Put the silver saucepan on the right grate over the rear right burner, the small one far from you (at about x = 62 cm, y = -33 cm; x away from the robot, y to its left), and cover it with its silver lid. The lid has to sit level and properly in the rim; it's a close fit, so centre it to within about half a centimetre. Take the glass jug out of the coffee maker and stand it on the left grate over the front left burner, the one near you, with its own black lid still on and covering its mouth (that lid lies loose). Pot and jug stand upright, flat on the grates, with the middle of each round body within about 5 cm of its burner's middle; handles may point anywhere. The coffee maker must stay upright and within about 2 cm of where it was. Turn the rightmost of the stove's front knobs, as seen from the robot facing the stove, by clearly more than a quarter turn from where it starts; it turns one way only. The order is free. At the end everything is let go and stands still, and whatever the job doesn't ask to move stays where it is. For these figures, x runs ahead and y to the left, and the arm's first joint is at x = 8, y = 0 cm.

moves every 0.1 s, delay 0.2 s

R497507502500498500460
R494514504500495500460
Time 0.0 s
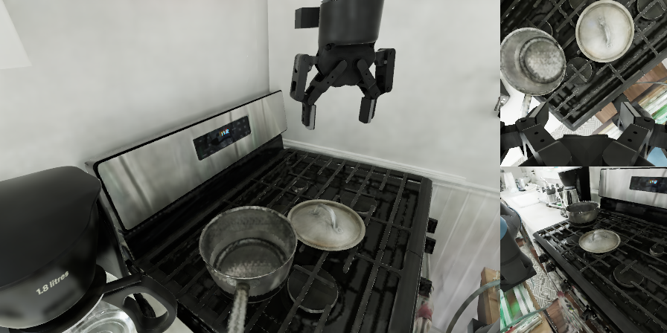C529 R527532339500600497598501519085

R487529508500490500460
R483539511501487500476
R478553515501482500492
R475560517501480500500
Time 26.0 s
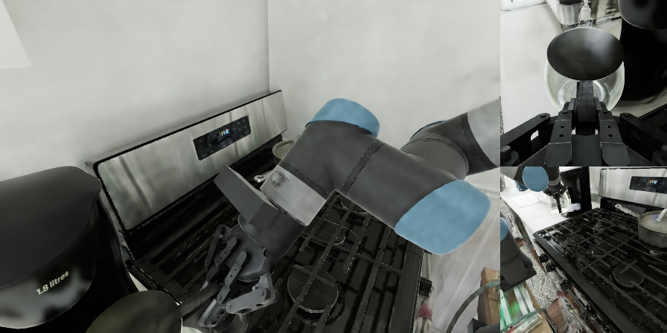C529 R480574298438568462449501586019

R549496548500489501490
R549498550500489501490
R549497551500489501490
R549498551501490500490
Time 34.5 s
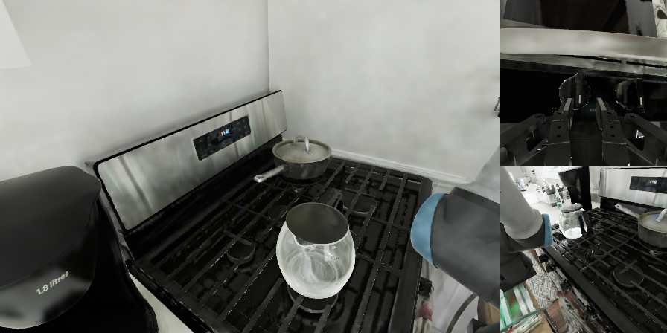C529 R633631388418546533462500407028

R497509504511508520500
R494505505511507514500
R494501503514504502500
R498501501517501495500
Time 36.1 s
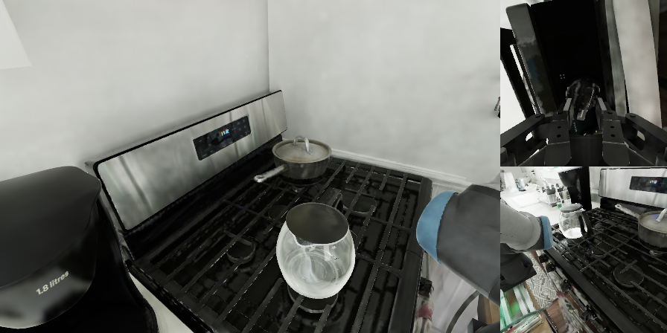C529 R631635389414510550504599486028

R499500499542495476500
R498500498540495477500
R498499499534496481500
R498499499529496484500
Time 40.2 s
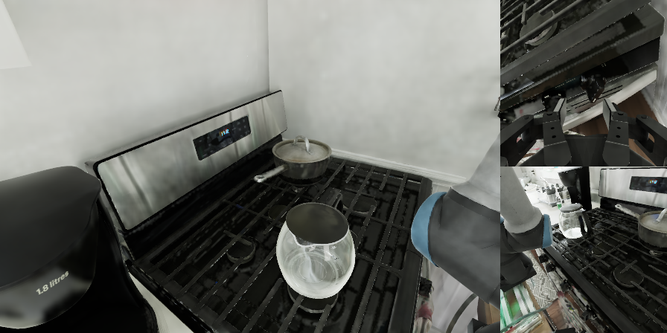C529 R637620383432567531568543559045

hold
hold
hold
hold
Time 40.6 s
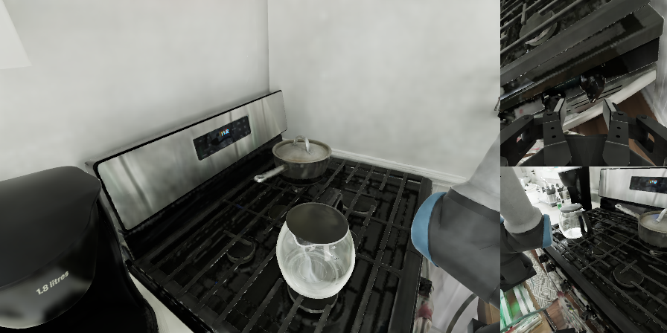C529 R638620383432567531569542559045

hold
hold
hold
hold
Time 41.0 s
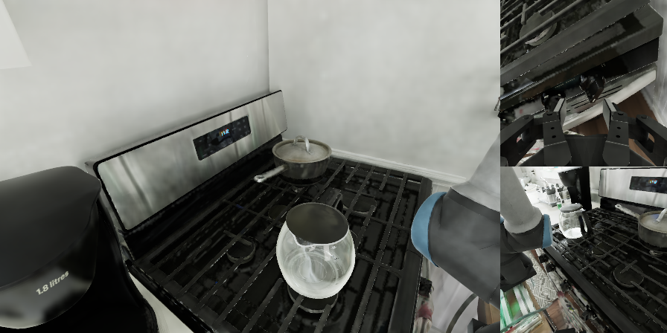C529 R638620383432567531569542559045

done
